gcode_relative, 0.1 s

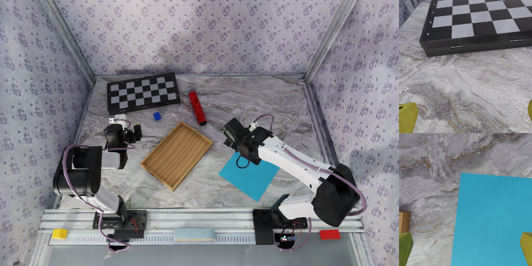R 244 -176 128, 44 -13 -89, -52 -84 -13, 93. L 380 333 66, 87 16 -46, 16 -99 -4, 93. Camera -173 -7 955, 51 1 -86, 0 -100 -1

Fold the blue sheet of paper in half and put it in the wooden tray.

T1 G91 G1 X-2.7 Y3.6 Z0.4 A0.4 B0.7 C-0.6 S93.0
